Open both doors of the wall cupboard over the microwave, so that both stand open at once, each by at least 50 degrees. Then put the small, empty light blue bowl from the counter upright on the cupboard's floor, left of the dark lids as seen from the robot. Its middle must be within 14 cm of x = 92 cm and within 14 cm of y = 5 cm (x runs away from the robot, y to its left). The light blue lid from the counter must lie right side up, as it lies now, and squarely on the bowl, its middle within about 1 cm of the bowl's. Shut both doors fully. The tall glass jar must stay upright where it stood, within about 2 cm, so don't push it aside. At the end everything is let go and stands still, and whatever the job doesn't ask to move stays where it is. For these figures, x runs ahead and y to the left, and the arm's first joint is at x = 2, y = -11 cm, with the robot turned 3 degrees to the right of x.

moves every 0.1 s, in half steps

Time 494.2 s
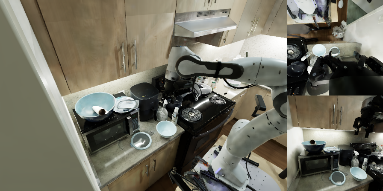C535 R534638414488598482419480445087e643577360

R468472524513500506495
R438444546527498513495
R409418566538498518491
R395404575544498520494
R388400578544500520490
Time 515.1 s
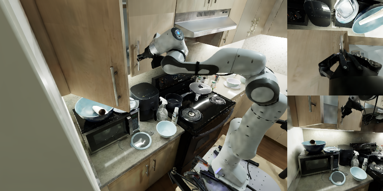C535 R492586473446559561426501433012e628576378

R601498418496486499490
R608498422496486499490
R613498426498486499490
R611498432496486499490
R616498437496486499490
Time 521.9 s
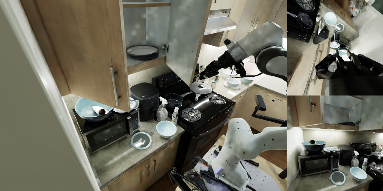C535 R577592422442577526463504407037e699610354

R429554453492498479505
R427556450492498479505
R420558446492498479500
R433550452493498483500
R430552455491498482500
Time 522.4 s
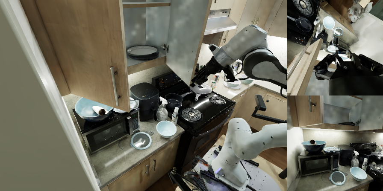C535 R565599415452584525463506407043e692602355

R426554456491498482500
R417558456491500481500
R430546462492500485500
R428550467491502487500
R425556471491504489500
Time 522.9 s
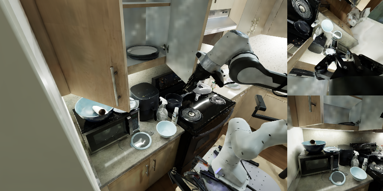C535 R554607411461589524462508408043e684594356

R421566471489506488500
R419576477491508489500
R419584485490510491500
R421588492490512491500
R429594501491516495500
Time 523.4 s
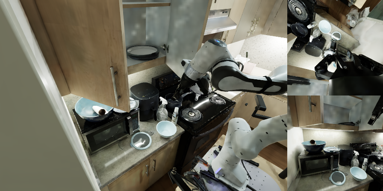C535 R542616409467591523458508410043e675587358

R434598505490518497500
R439602508490520497500
R459584504492514498500
R460584507492514500500
R458586508494516500500
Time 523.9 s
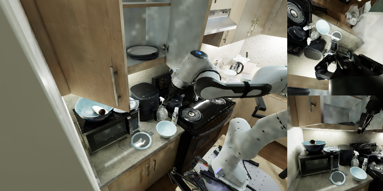C535 R531629411471592525449507414042e664582359

R453596511494520500500
R464584508494516500500
R464588510494516498500
R462590514494518498500
R457598518494520498500
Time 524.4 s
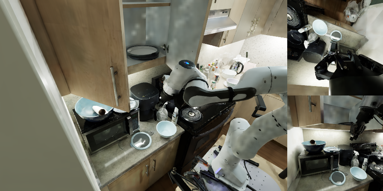C535 R521642414473593526439504421042e654579360

R466584515494516498500
R465588519496516499500
R462588520496518499500
R458594521496520499500
R467580517496516499500
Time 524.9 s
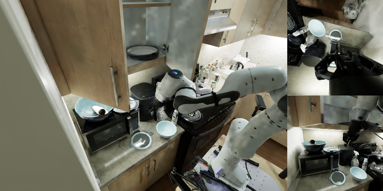C535 R513655416475593527432503427042e642576363

R465582519494516498500
R460582521494518498500
R453588523494520498500
R462576520495516496500
R459580519495518496500
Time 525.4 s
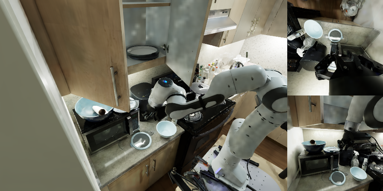C535 R506666419478593528425502434042e631575368

R456582520494518498500
R451590523494520498500
R463576518494516498500
R464580520494518498500
R463584524496520499500
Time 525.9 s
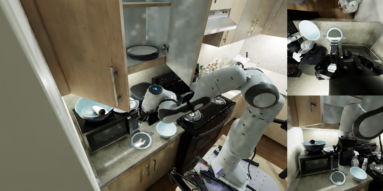C535 R497679423482594530418502443042e618577376

R463590526496520499500
R472600531499520497500
R482604536501522498500
R491594535503520499500
R509590540507518498500
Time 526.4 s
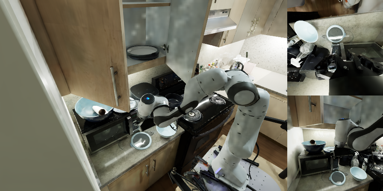C535 R492694429486592536412505453042e606582384

R524586545512518495500
R533580544512516495500
R544578541514514494500
R554576542514514494500
R565576541517514493500
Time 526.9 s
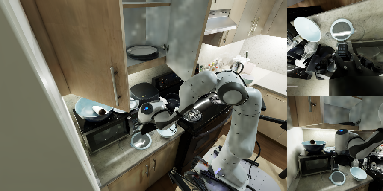C535 R496705439491588547409512461042e600585388

R559560526511512493500
R565560526513512491500
R573560529516512490500
R585566537520514489500
R576558525514512490500
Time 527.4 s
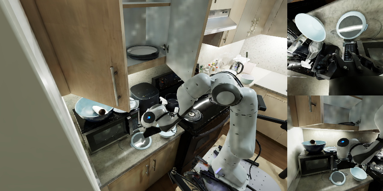C535 R504715448496580560407519469042e595588391

R577560528514512488500
R580560531516514488500
R584564534519514487500
R576558525514512488500
R571554522514512490500
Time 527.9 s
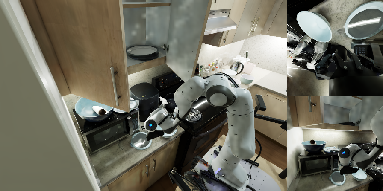C535 R512723455502573568406525477042e591591393

R566546518511512491500
R562542515511510491500
R559538512509510490500
R554534508507508492500
R551530505505508491500
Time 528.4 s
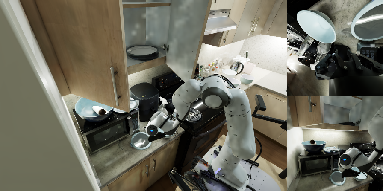C535 R518729460507566574406529483042e587594394

R547526502502508492500
R546524501502508492500
R544524501502506492500
R543524503502506492500
R542522500502506492500
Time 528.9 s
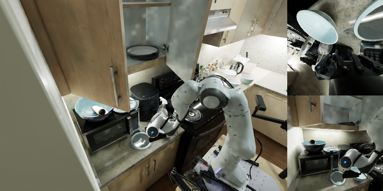C535 R521731462508564576406530485042e586596394

R539520497500506492500
R535516494500506494500
R531514493498504493500
R531514493498504493500
R531514493498504493500
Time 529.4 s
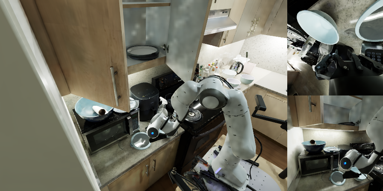C535 R522732463509563577406531486042e585596395

R530512492498504493500
R526510491497504495500
R517504493
R511500493
R506496495
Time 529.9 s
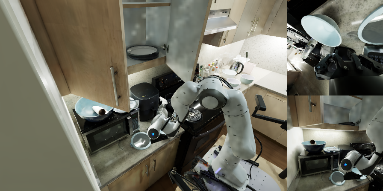C535 R525734462512563576406533488042e585597395

R503496499
R501494498
R500494500
R500494500
R500494500
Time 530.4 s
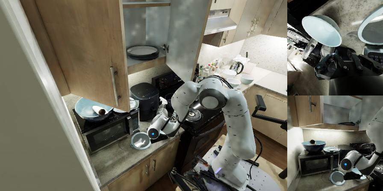C535 R525734462513564576406533488042e585596395

R501496498
hold
hold
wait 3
R507526511
R517554520
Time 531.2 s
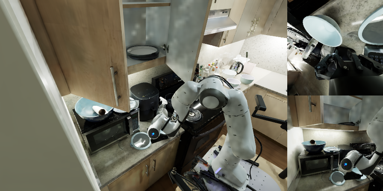C535 R526734462513564576407534488042e585596395

R516556522
R515572528
R511582531
R505582531500498506500
R499580531498498508500
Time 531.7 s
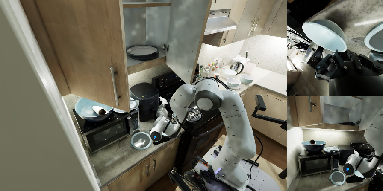C535 R532743464515562577408536488042e581601397

R492568525498498508500
R489558522496498507500
R484544518496498507500
R483534516495498509500
R481528513497498510460
